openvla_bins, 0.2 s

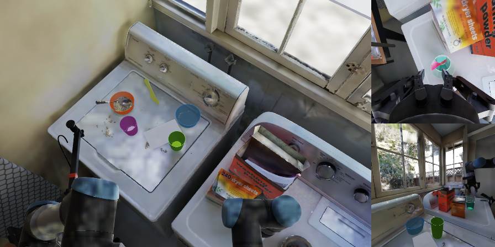R 226 373 974, -12 53 84, 83 -41 38, 49. Camera 1227, 0 -46 -89

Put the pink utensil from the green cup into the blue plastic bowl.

128 131 134 128 129 130 148
